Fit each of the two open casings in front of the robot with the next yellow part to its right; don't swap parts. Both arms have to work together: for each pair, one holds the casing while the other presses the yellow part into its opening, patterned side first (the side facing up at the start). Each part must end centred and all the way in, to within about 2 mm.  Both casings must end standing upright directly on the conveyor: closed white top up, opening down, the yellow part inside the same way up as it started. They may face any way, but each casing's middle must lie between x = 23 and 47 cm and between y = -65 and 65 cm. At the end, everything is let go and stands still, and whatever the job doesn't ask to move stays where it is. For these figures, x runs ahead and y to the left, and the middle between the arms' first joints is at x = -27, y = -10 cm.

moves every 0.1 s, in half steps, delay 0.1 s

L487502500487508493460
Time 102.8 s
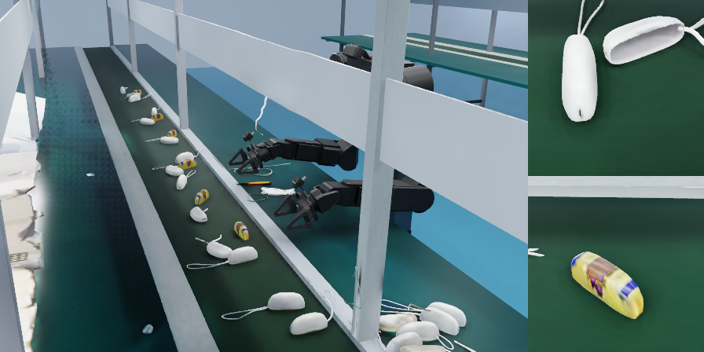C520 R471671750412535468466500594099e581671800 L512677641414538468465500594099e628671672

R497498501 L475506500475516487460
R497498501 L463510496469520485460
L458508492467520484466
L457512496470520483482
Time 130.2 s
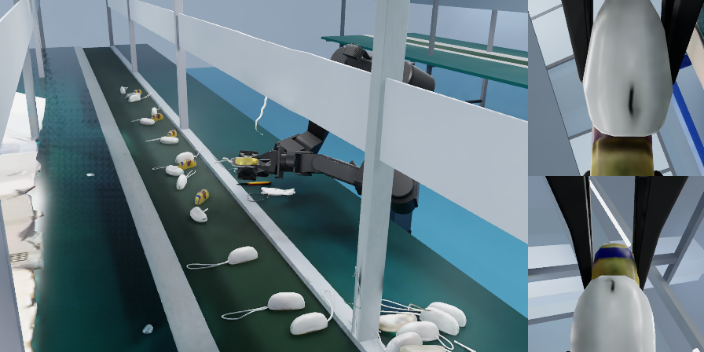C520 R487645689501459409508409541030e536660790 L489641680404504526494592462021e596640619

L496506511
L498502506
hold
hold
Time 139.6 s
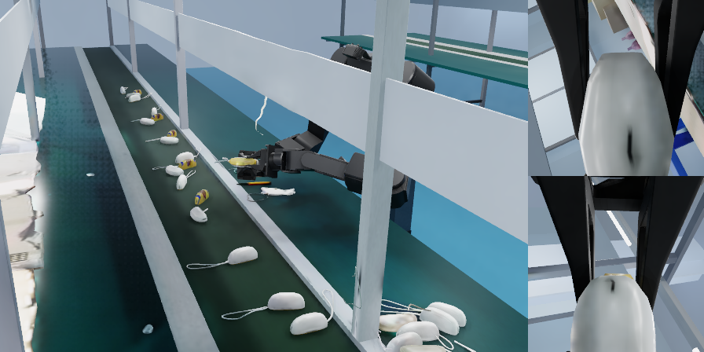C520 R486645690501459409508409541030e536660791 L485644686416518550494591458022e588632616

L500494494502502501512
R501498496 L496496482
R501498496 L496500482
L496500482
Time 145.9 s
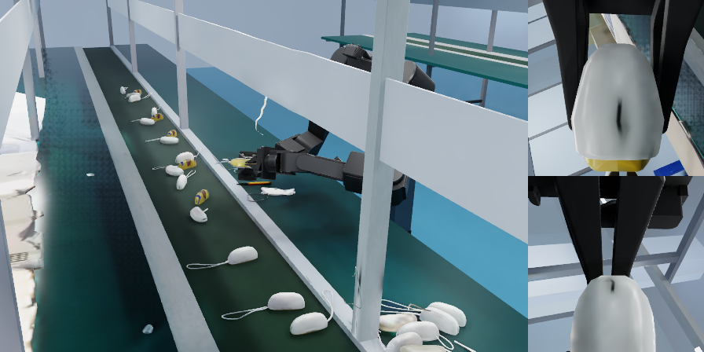C520 R487646689501459409508409541030e536660791 L485645685424522562495592461003e587629614

L492488470497494503500
L493490470497494501500
L493490478
L493492489
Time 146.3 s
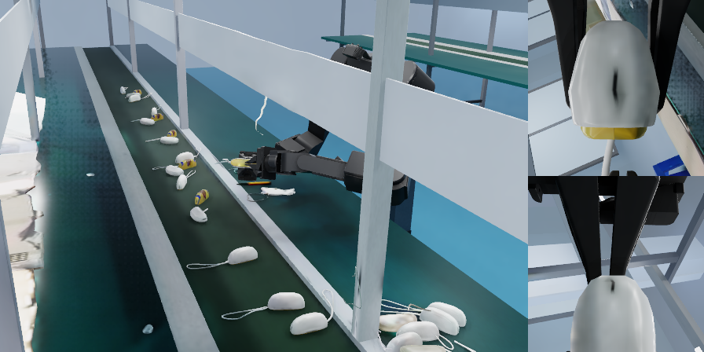C520 R487646689501459409508409541030e536660791 L485644682423522560495592461003e588628613

L498496495
L499500496
L499500496
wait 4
R495508502508506488490 L509500486507506498540
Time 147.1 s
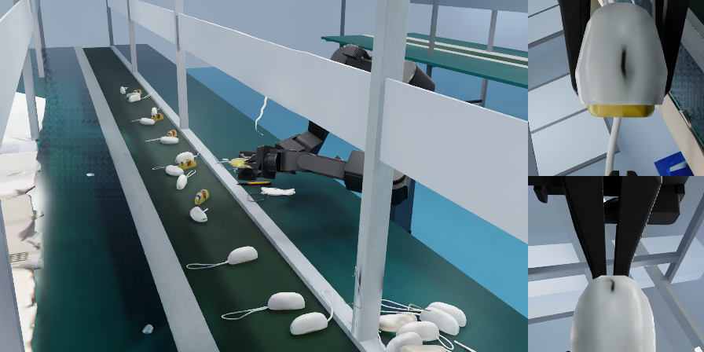C520 R487646689501459409508409541030e536660791 L484643681423521560495592461003e588627613

R492516506516512474490 L521500471512514496540
R501516509516512472490 L527512448511510493540
R505528510517512470490 L529520440511508493522
R504532506518512468490 L538526446513512492510
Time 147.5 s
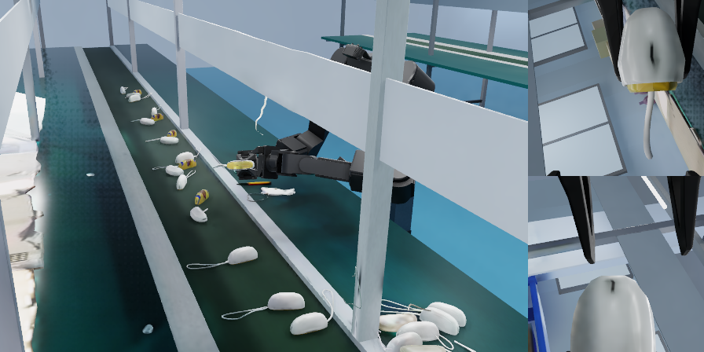C520 R483648688486471405494405530030e537661794 L488639676430517569492595469052e592625610

R502528505517512470490 L540534446515512488500
R501528503517512470490 L539534442514510490500
R499530502518512468490 L540530440513510492500
R499532502515512469490 L541534442512510489500
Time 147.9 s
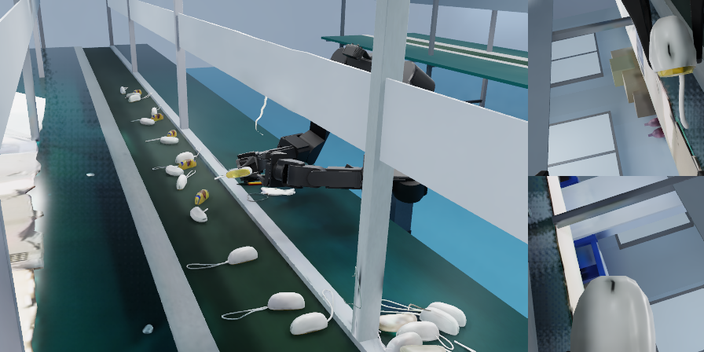C520 R481654687472490405474405518030e539661796 L497641666439511579493598481057e599623607

R495530502515514469490 L541534444512510489500
R494534500516514467490 L539534448513512492500
R496528492515514469490 L539536450513512492500
R495524490515514469490 L533536454512510489500
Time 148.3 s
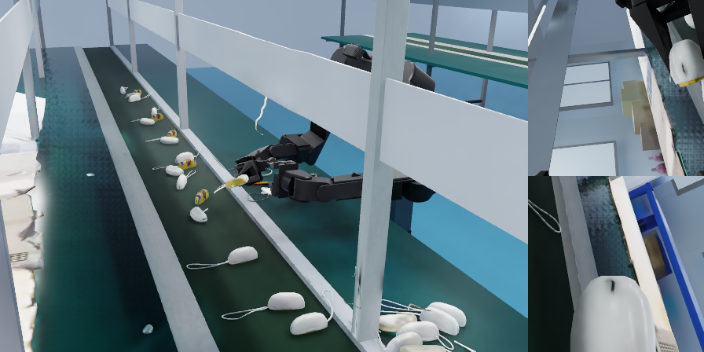C520 R478663687461512409453412508030e539662795 L505643656449504586495600492057e604622606

R493522491513512469490 L531532460512510489500
R484518490512514470490 L517524476509504493500
R479516488514516471490 L506522489
R481524489515514469490 L506516500
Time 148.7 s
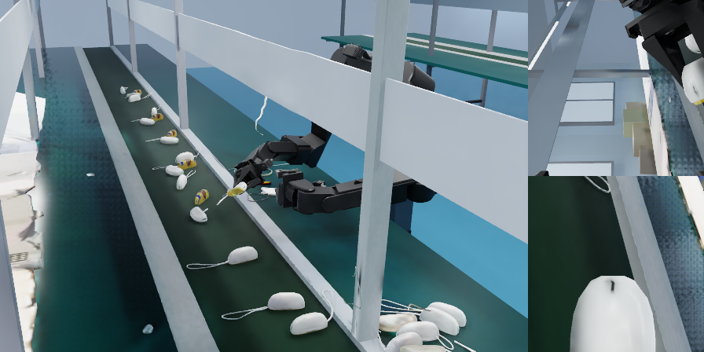C520 R477669686458534416435424503030e540663789 L509646650455500589499600499057e605622606

R482532490516514467490 L506514502
R479536493516516467490 L506514502
R482534490516516467490 L506514502
R484536490516516465490 L503512503
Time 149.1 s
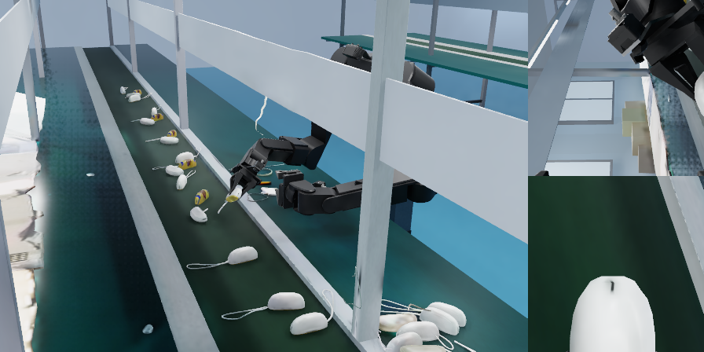C520 R474675684459554426420440501030e539662779 L509647650455500589500600499057e605622606

R484534490514516465490 L501506503
R486536491516514465490 L501504503
R488536492516514465490e476478460 L501502504
R491536490517514464490e473476463
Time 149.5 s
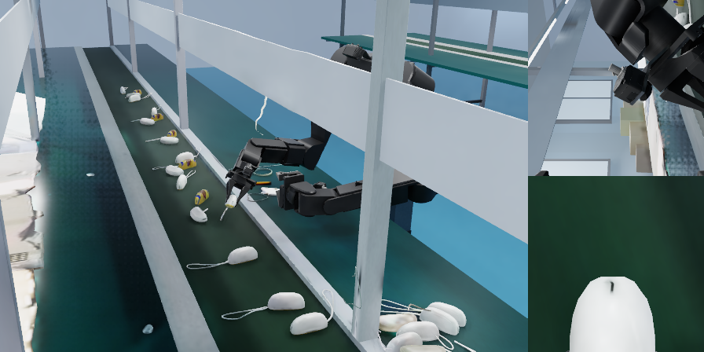C520 R472681683466571439408460504030e537660768 L510647650455501589500600500057e606623606

R491540495520514467490
R498536489515514463490
R504534489515514463490
R500532494517514464490e465466473
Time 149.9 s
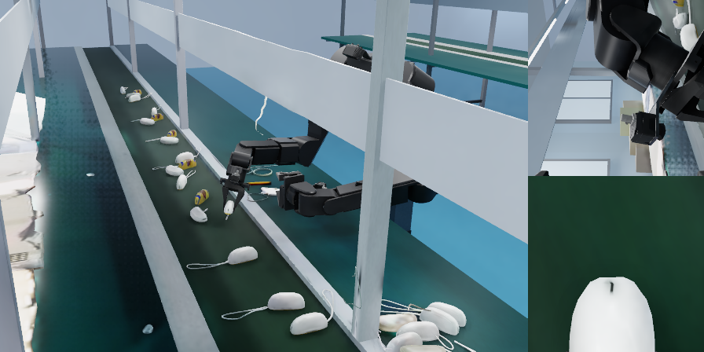C520 R470687682478586453402481510030e532655760 L510648650455501589500600500057e606623606

R504532495517514464490e458460481
R501540504526506480490
R508540503521500488490
R513538500520498492490
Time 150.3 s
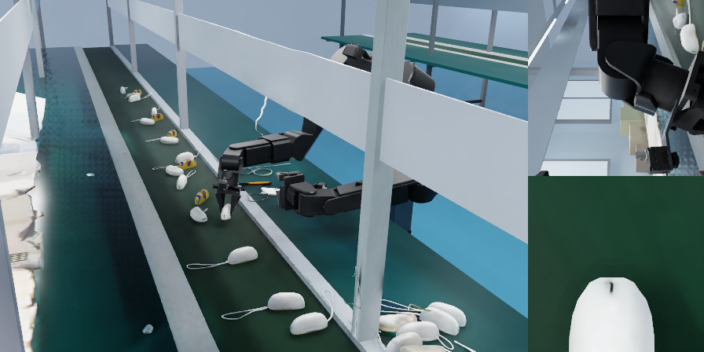C520 R468691682490593465402497518030e525648755 L510648650455501589500600500057e606623606

R511528498517498495490
R507522498514498496490
R506520500514500496490e478478497
R506520502514500496490e477478498
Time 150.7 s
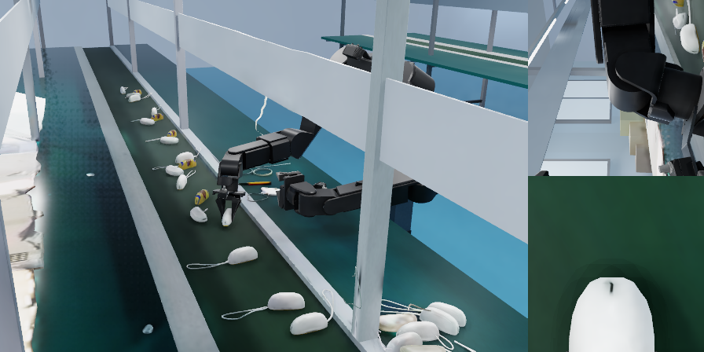C520 R469695681493596474402498518030e523645752 L510648650455501589500600500057e606623606

R501522509515496499490
R499522515513500498490
R503516510508500496490
R502512507
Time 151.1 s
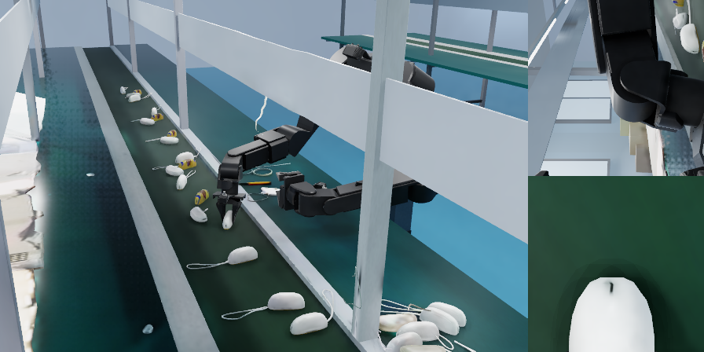C520 R469697681494598481402498517030e520641751 L510648650455501589500600500057e606623606

R502510507
R504510508
R502510505
R502510505
R504510508
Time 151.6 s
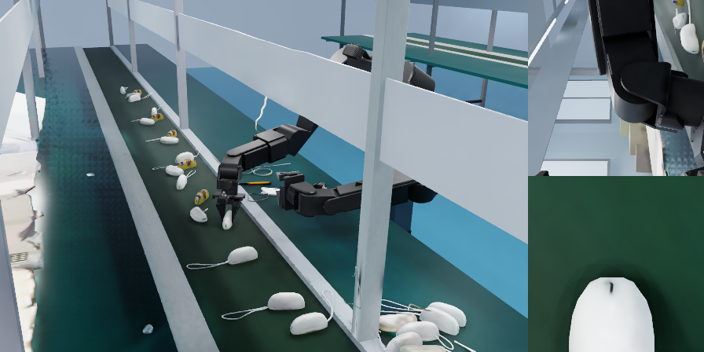C520 R469697681495598481402498517030e519641751 L510648650455501589500600500057e606623606

R504510506
R505508504
R505508504
R504506501
R502504501
R503504503
R501504503
hold
R501504503
R501504503
R502504501
R504504501
R501504503
hold
R501502503502500501514
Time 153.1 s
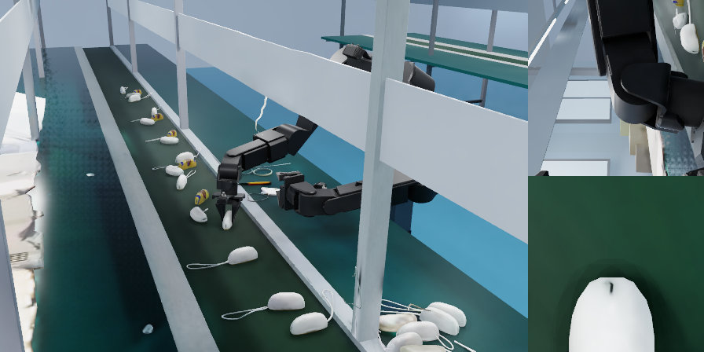C520 R469697682495598482401498517030e519640751 L510648650455501589500600500057e606623606

R501502503502500501514
R502494501500500500516
R501486498497500501508
R498450493480500503505
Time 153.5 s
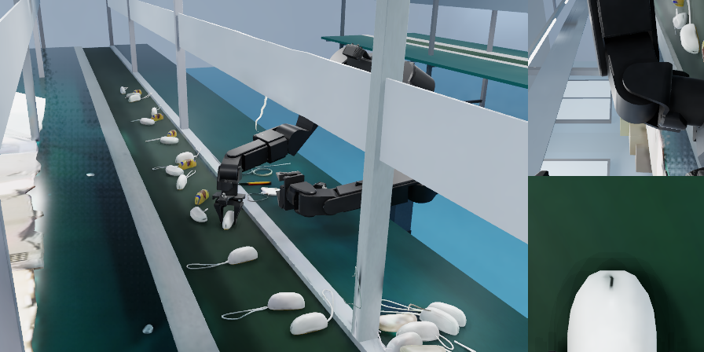C520 R469698683495599484401498517045e519641752 L510648650455501589500600500057e606623606

R500416489464500506500e520542547
R485418499467494522483e512536557
R475438517484482539483
R486450516487478538491
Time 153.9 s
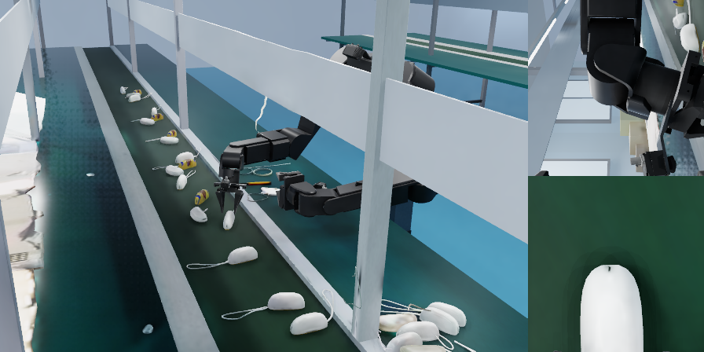C520 R469687682490594467401494513035e521646758 L510648650455501589500600500057e606623606

R488452521489478537500
R476458538489480537500
R472462543489478537500e484500581
R473474552491478537500e482496587
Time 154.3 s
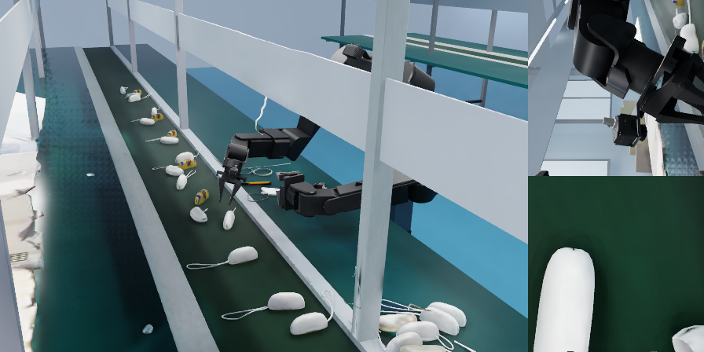C520 R466680686474586457404471499029e521648769 L510648650455501589500600500057e606623606

R473480554491478537500
R478490552491478533500
R478494550493478533500
R479502548493478533500
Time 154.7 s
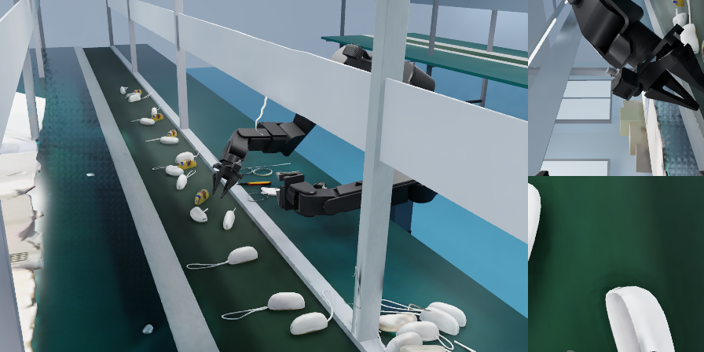C520 R459678696462575446416448487029e517646786 L510648650455501589500600500057e606623606

R483506543493478532500
R496508528498486518500
R501510515497488516500
R498506506493484521500
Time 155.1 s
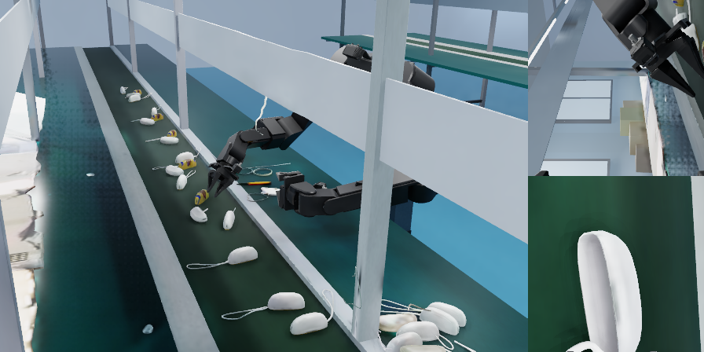C520 R454680704456565438429433481030e516643798 L510648650455501589500600500057e606623606

R502514513497486516500
R497516520499492510500
R499516510499494510500
R501518504498492512500
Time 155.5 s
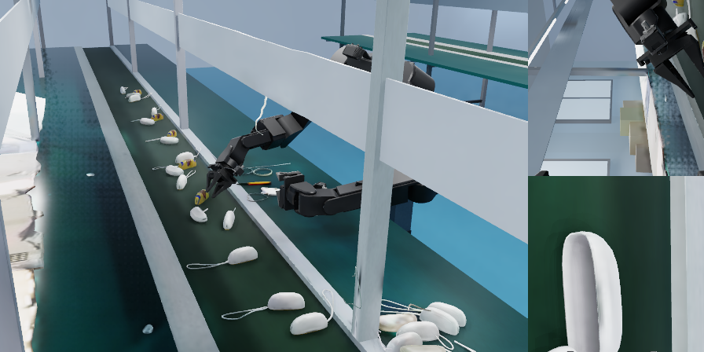C520 R452680705454556431439424478030e516642801 L510648650455501589500600500057e606623606

R504522506499490510500
R501526509500492511500
R499522508499492510500
R502518505
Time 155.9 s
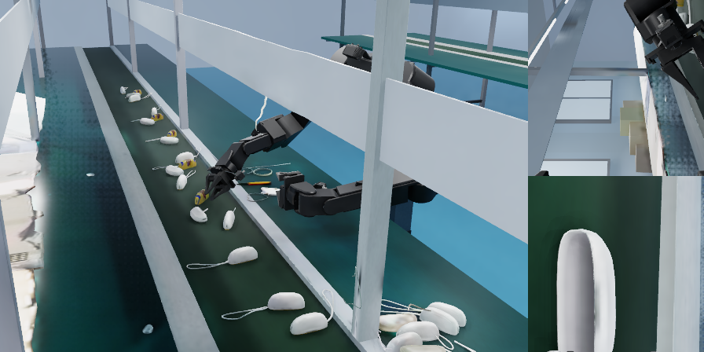C520 R451683705454550427448418476030e516642802 L510648650455501589500600500057e606623606

R504512508
R504504506
R505502504
R505502504
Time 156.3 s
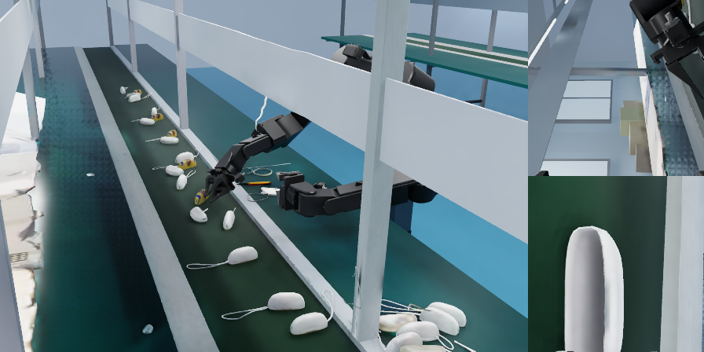C520 R451684705454550427449417476030e516642802 L510648650455501589500600500057e606623606

R505502504
R504500501
R503496499
R503494497
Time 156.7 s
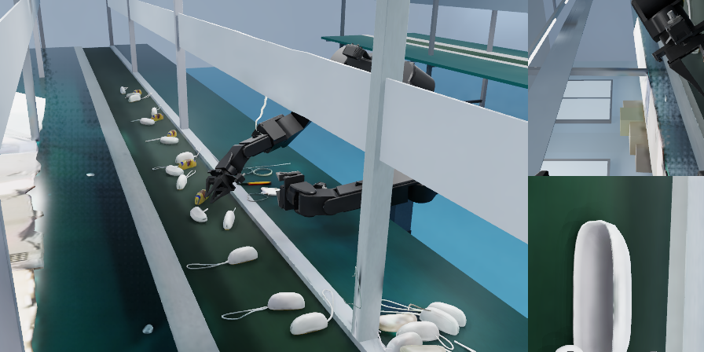C520 R451685706454551427449418475030e516642802 L510648650455501589500600500057e606623606

R503494497
R501496498
hold
hold
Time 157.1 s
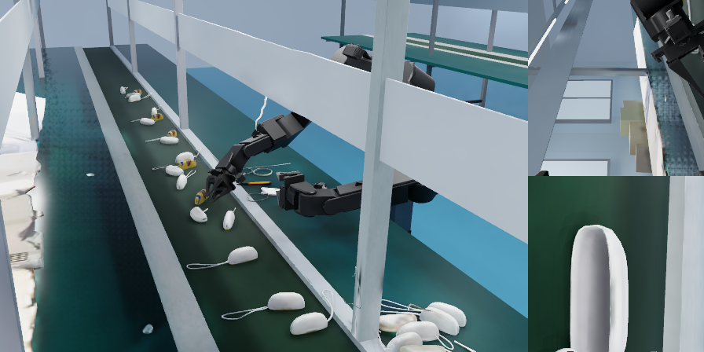C520 R452685706454550427449417475030e516642801 L510648650455501589500600500057e606623606

R493510472
R486518450
R487526440
R483512445
R476498472
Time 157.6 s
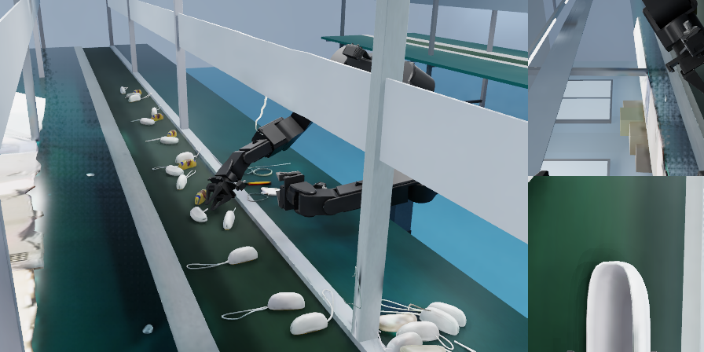C520 R452690698455550426449418475030e516643795 L510648650455501589500600500057e606623606

R475500481
R478504479
R480502474
R481498476
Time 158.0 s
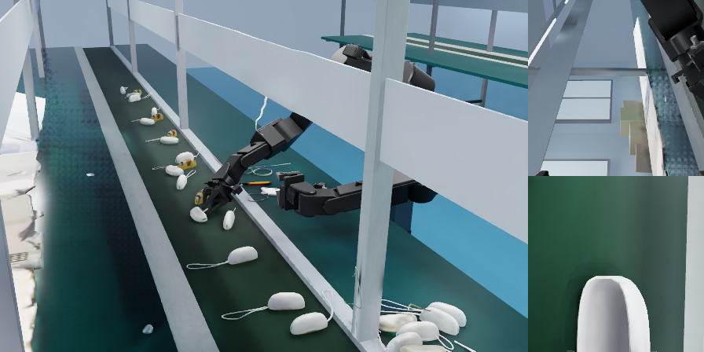C520 R449692695455551427448418475030e514643790 L510648650455501589500600500057e606623606

R481496481
R483498481
R484496480
R484496480
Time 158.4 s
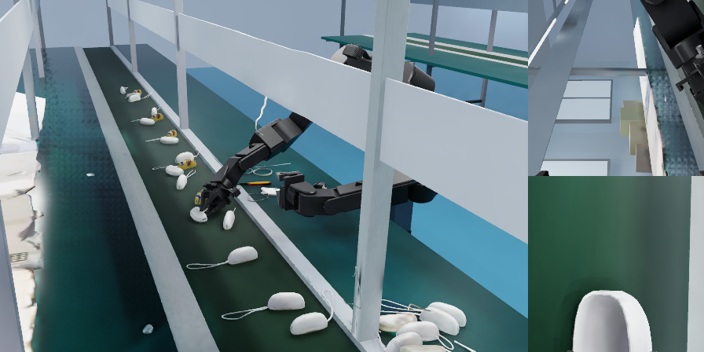C520 R448694693455551427448418475030e514642786 L510648650455501589500600500057e606623606

R484492484
R487492489
R489492490
R490492492
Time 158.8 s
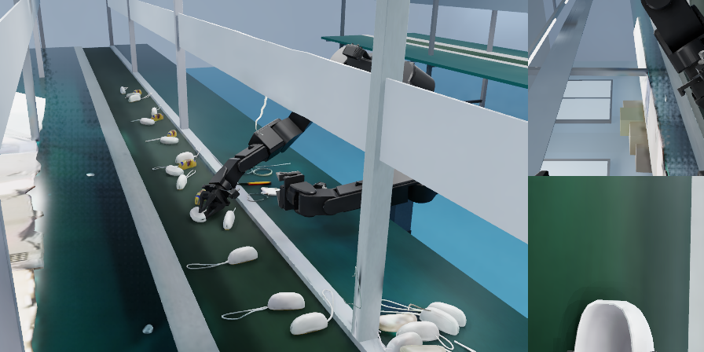C520 R447694692455550427448418476030e513642784 L510648650455501589500600500057e606623606

R490492492
R490490492
R490490492
R492490493
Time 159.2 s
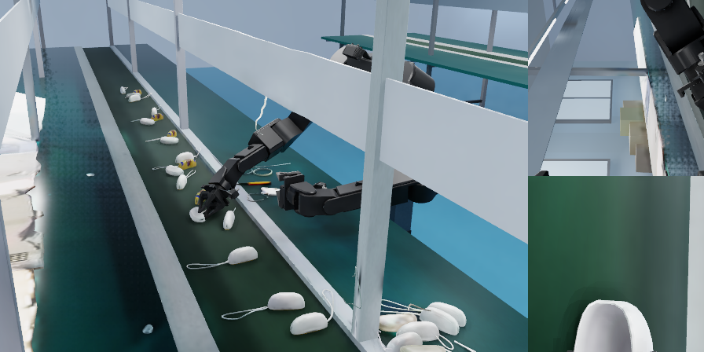C520 R446694691454550427449418476030e513641783 L510648650455501589500600500057e606623606

R496494494
R499498497
hold
hold
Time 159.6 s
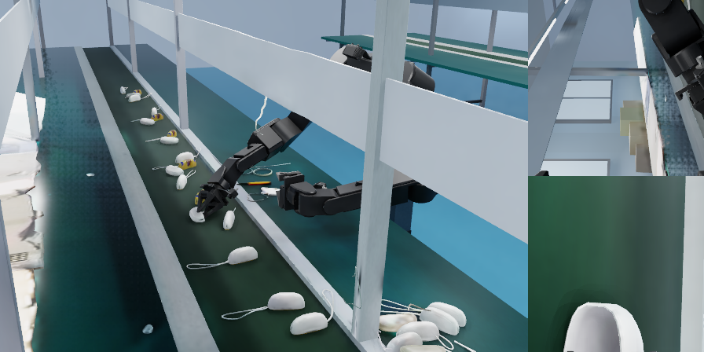C520 R445693691454550427449418475030e512641783 L510648650455501589500600500057e606623606

hold
R509488512
R517480525
R522470533
R528486542
R530494534
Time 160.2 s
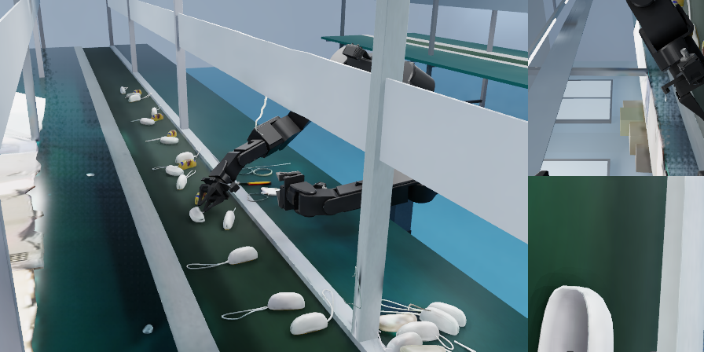C520 R447688694454550427451417474030e512641788 L510648650455501589500600500057e606623606

R526492524
R515482531496512499500
R508480543497522497500
R512490532495512496500
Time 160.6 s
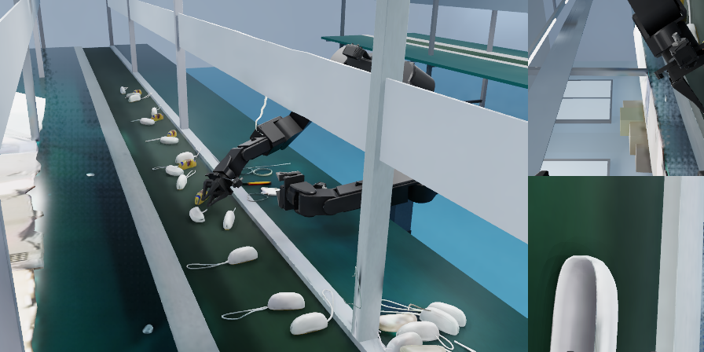C520 R449685699450551430449417477030e515642794 L510648650455501589500600500057e606623606

R511498512
R509504505
R509504505
R508506507
R509504505
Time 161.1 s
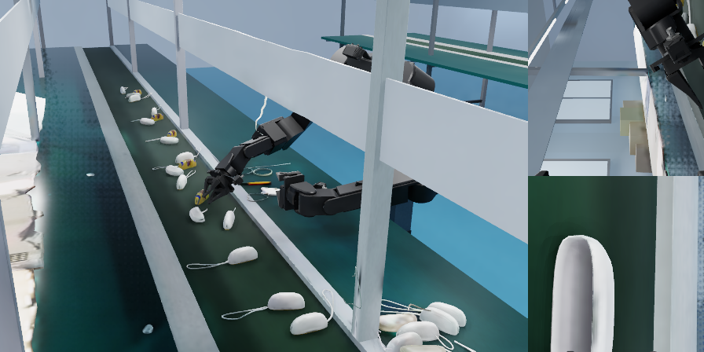C520 R449684701448550431448417479030e516643797 L510648650455501589500600500057e606623606

R506508508
R504506506
R500502506
hold
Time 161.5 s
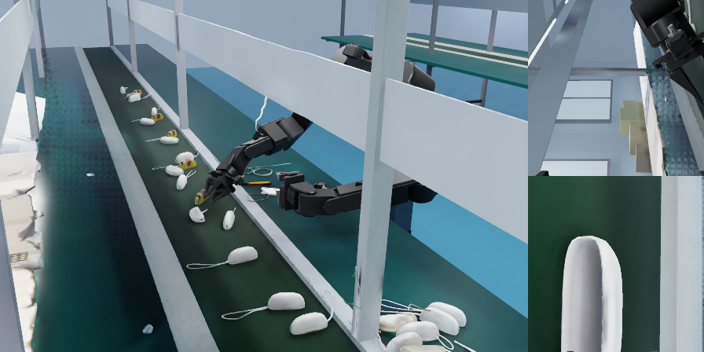C520 R450685702448550431447417480030e517644798 L510648650455501589500600500057e606623606

hold
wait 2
R493514476500502500500
R485522459500504500500
R486532450503504499500
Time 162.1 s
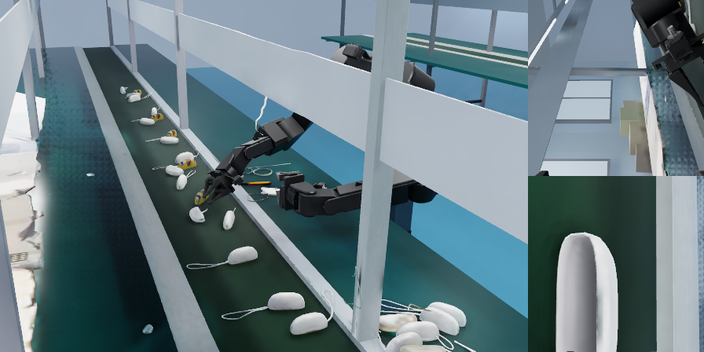C520 R450686701447549431447417482030e517644797 L510648650455501589500600500057e606623606

R485518459
R474506472
R471506479
R476506479
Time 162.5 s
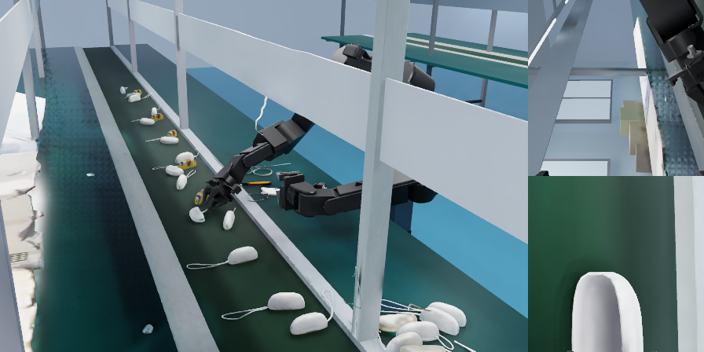C520 R448691695446550432445418483030e517645789 L510648650455501589500600500057e606623606

R484506480
R485502482
R483500481
R483498481
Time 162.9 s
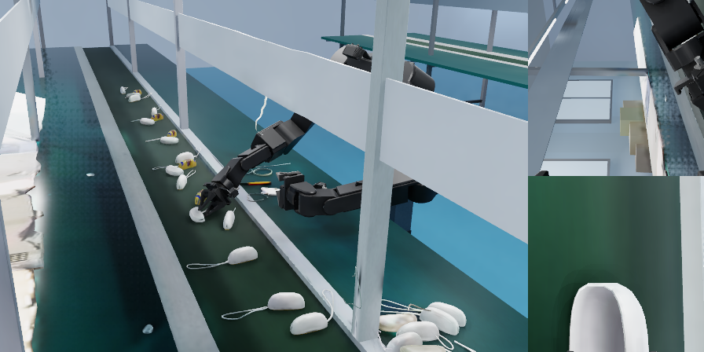C520 R446693693446550432445418483030e515644784 L510648650455501589500600500057e606623606

R484500480
R485498482
R489496488
R493494491
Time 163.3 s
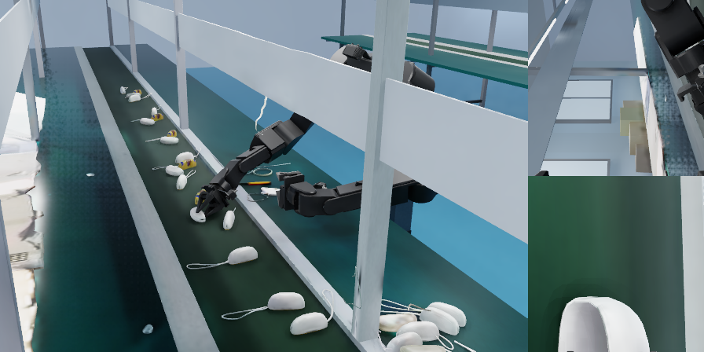C520 R444694691446550432445418483030e515644781 L510648650455501589500600500057e606623606

R492492493
R493492491
R493492491
R494494492
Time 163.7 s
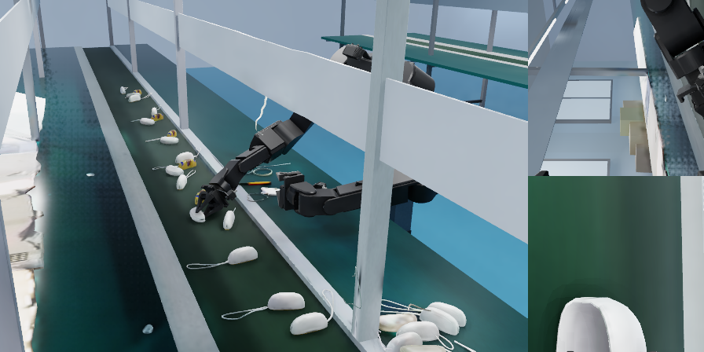C520 R444694691446550432446418482030e514643781 L510648650455501589500600500057e606623606

R498496495
hold
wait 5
R500498494500500500495 L499500504
R500494489500500500495 L496498511
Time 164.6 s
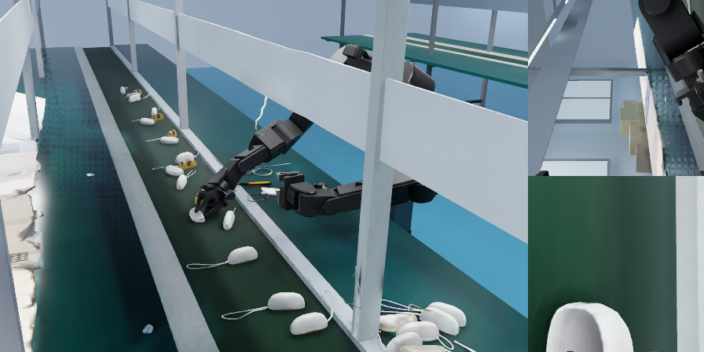C520 R443693690446550433446418482029e514642780 L510648650454501589500600500057e606623606

R501494490500500500479 L495498515
R499494496499500502482 L494498523499504502500
R499498502500500500487 L493500527
R504502501 L489498532
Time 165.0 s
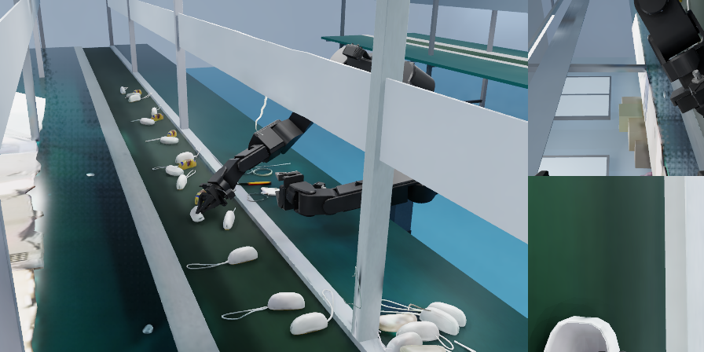C520 R443691688446549432447417482005e513642779 L509648650453501588500600499057e605623606

R503500503 L488500534
R503498503 L490500535502506501500
R507480505 L490502535502506501500
R511460504 L488502534
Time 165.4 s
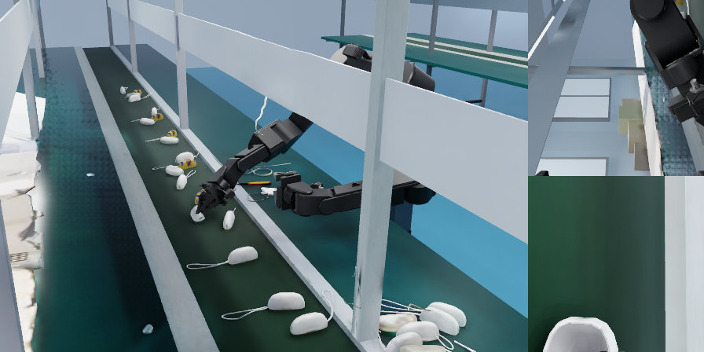C520 R443691688446551433447418481003e513642779 L508650654454501589501600500057e604625607

R511452504488498487498 L488502534
R511456506477498475498 L490502535
R508464513476500472498 L489502537501506503500
R511462517476500472498 L489502537501506503500
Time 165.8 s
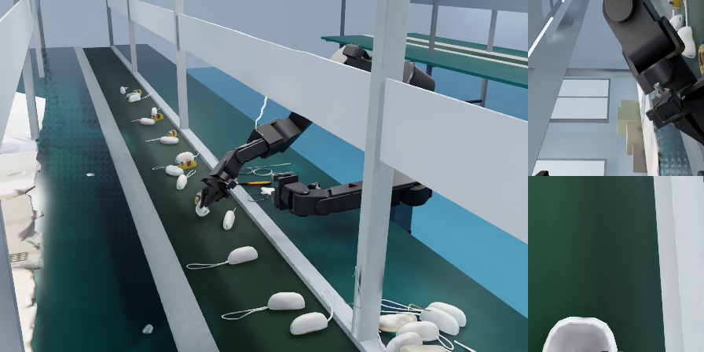C520 R447685688454552428436424486003e513641783 L506651659455501589501600500057e602627609

R519464519476500472498 L486502535
R523462519474500472498 L485502531
R533474522475498470498 L485502531499504502500
R536482523477498469498 L484502533
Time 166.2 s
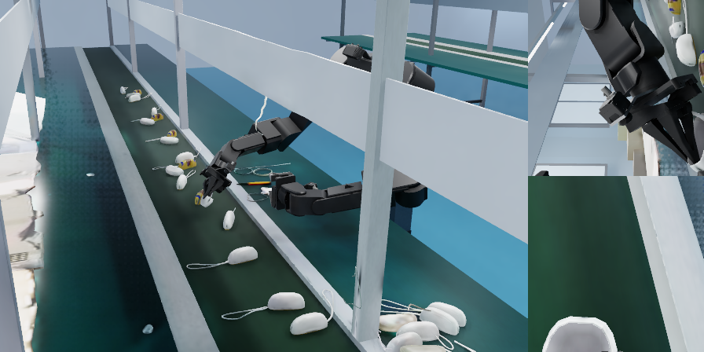C520 R451677689466548419422438496003e514642787 L505653664456500590501600500057e599629611

R538482526479500469498 L482500532
R536476525476500471498 L483500530
R540478525476500471498 L481500529499504502500
R537482528479500469498 L481500529
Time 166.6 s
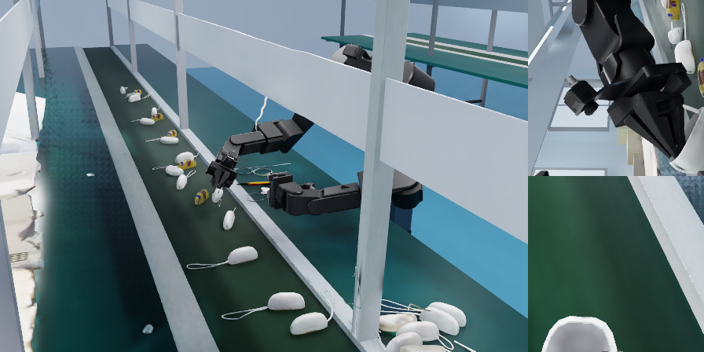C520 R459672692479540411409458503003e518646792 L503655669457500590501600500057e597631613

R539482527477498469498 L480500527
R537482528478500471498 L483504526
R539484527479500469498 L483504526
R540486525477500469498 L480504527499504502500
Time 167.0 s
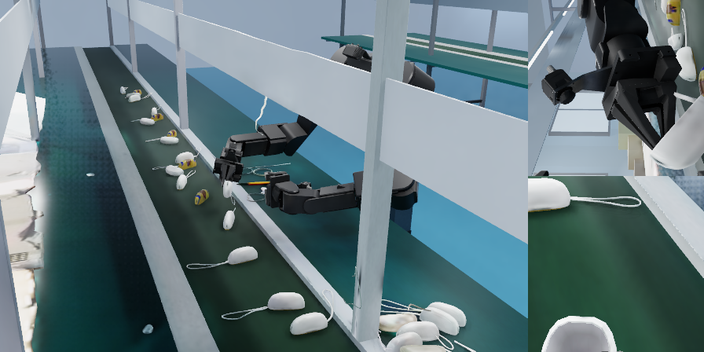C520 R467667694489530405402481505003e523650795 L501656674458500591501600500057e594633615

R537488521477500469498 L480502527
R540488518479500469498 L479500524
R540490512479500469498 L483500524
R542490508476498471498 L483502524
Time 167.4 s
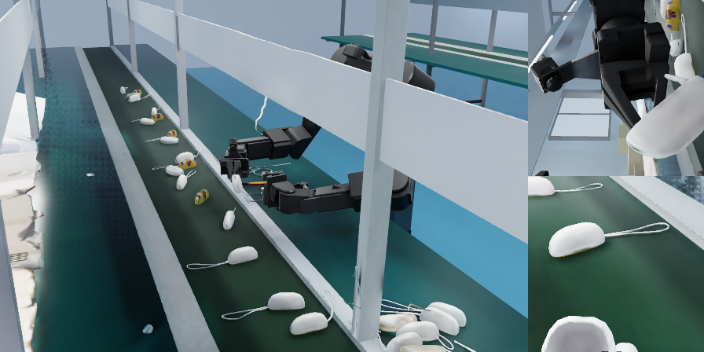C520 R474664698495517402400504506003e529655797 L499658679459500591501600500057e591635617

R537492502477498469498 L481500523
R532496500477500469498 L481498523499502502500
R521504501486500480498 L485496514
R509516505496502444498 L485496514
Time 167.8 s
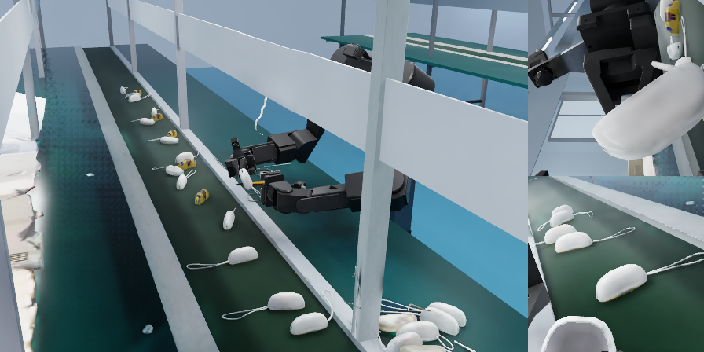C520 R480660697499502400403523501003e534658796 L498659683460500592500600501057e589637619

R499512508500504409498 L484500516497502501500
R515522501502498446498 L486498516
R527510495495496447498 L486496516
R513502498497500423498 L487496514
